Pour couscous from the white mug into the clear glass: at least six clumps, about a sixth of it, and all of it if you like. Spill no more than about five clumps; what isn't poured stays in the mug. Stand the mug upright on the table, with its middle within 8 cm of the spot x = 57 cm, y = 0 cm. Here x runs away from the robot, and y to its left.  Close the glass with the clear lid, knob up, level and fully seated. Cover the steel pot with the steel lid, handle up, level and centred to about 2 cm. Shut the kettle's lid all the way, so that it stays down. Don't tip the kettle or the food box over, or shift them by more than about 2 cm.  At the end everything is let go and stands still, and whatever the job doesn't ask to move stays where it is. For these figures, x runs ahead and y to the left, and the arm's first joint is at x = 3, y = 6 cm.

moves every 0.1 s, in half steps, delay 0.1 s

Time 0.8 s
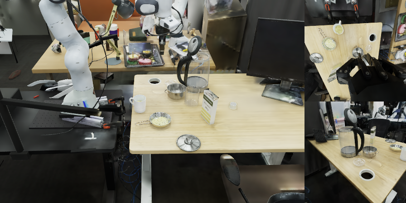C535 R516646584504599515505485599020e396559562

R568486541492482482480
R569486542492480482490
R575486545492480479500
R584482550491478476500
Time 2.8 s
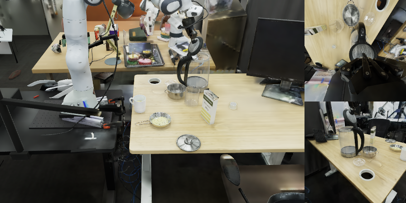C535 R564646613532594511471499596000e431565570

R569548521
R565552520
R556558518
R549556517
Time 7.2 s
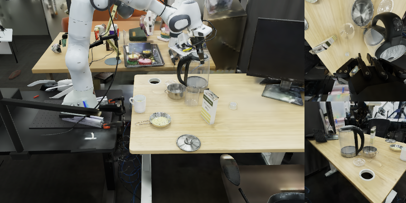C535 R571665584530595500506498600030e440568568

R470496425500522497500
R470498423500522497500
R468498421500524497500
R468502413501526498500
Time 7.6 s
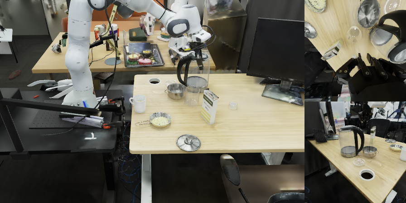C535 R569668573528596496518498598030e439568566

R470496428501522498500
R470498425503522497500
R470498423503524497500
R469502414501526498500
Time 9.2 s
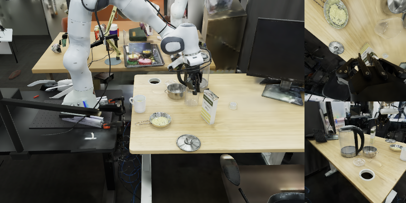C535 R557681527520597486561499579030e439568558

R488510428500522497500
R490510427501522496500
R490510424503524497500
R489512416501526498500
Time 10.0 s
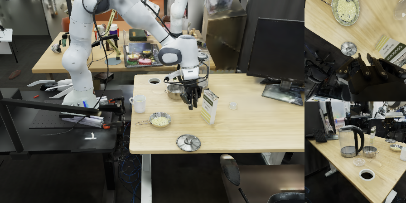C535 R550688504514597481578501562030e443571554

R500508431504522498500
R498510426504522498500
R498512424504526498500
R496514417504528498500
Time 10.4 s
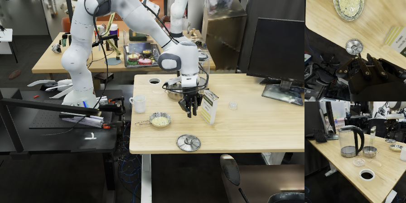C535 R548692493511597480585501553030e447573551

R499510432503524500500
R501524442503520500500
R504532456504516498500
R505536464504514498500
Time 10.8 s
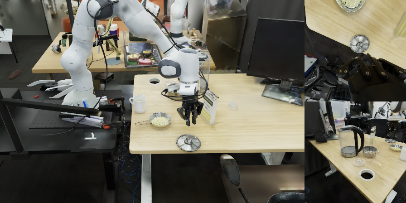C535 R546696483508597479590502544030e451576548

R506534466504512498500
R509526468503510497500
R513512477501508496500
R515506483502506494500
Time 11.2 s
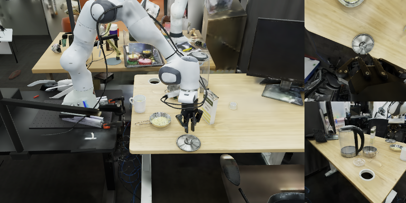C535 R544703479506598479592503540030e454580547

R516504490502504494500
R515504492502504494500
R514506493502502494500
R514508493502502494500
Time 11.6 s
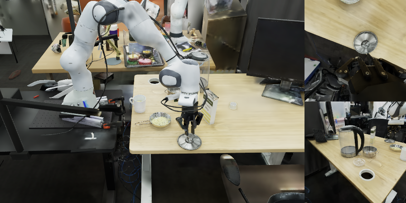C535 R545705479506598479592503539030e456581546

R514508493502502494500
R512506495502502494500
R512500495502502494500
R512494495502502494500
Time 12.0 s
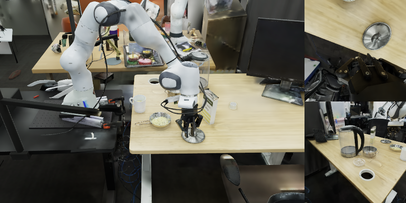C535 R545708478506598479592503539030e457582546

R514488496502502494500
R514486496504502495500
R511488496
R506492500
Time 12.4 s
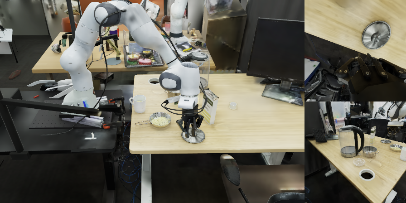C535 R546707478507598479593501538030e457583546

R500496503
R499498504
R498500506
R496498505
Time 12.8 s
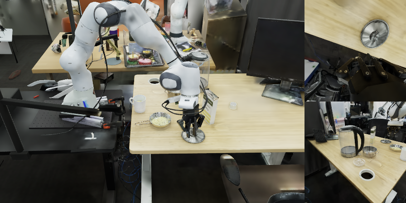C535 R547707478508598480593500538030e457583545

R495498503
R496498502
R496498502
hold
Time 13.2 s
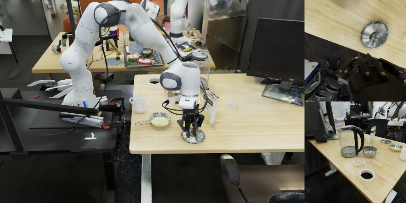C535 R546707478507598480592501538030e457583545

hold
R507500522
R515504543
R524508569
R530510587
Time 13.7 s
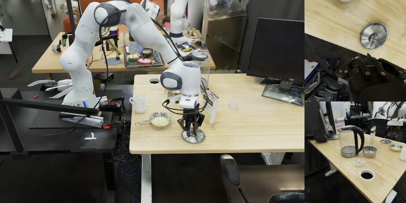C535 R548708482508598481592501540030e458583547

R528520592
R524528588
R511546557
R500562527496504499500
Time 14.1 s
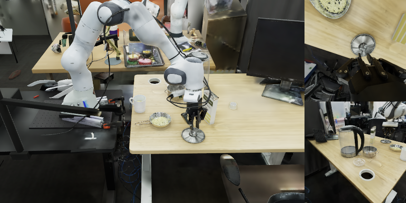C535 R553710496508598483592500540030e459584550

R496564505496506499500
R498560493494506498500
R502552491495504496500
R505542494495504496500
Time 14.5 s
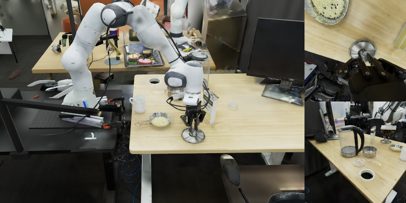C535 R552717497506598482592502540030e462586551

R508530494497504495500
R510520495497504495500
R512512495495504493500
R512510495495504493500
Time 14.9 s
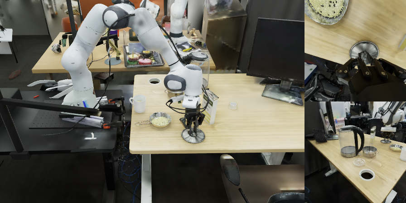C535 R551720497505598482592502540030e463588551

R511510496497504495500
R510510495497504495500
R507510498497502495470
R504508498497502497470
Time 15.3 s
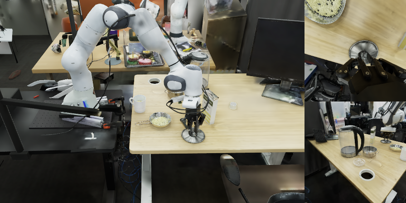C535 R553720496508598481592500538027e463588551

R500508500498500499473
R497504500500500500482
R497500500500500500492
R497500500499500502495
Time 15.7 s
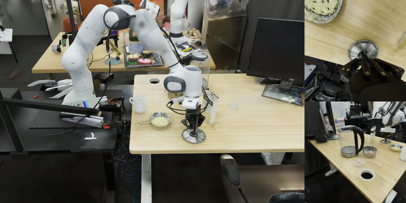C535 R553721496508598480593500538005e464589551

R497500500499500502495
R497500500499500502495
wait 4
R497472500
R497446500
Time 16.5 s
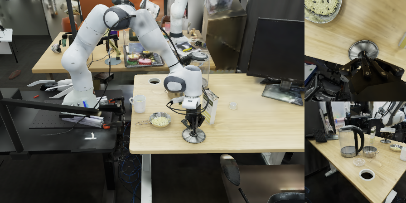C535 R553721496508598480593500538005e463588551

R490400505500496500495
R485358508502492501495
R459344525503478503495
R435348541503464503495
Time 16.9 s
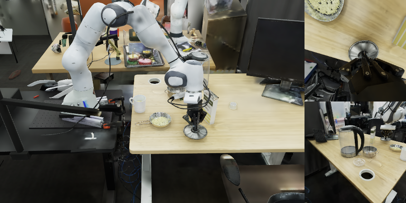C535 R554706497510597479590500543005e456581553

R414380555505452504495
R403410561505444504495
R404432567506442502495
R409444569504440501495
